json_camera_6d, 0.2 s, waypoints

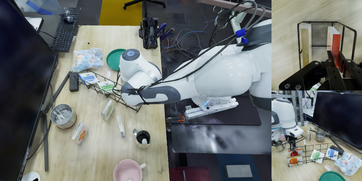R -27 40 978, -1 51 86, -48 75 -45, 14. Camera 972, 0 -50 -87
{"arm": {"position": [-0.027, 0.040, 0.978], "rotation": [0.880, 0.414, -0.235, -0.475, 0.753, -0.454], "gripper": 0.014}}

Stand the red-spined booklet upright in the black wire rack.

{"arm": {"position": [-0.026, 0.041, 0.989], "rotation": [0.881, 0.410, -0.236, -0.473, 0.748, -0.467], "gripper": 0.000}}
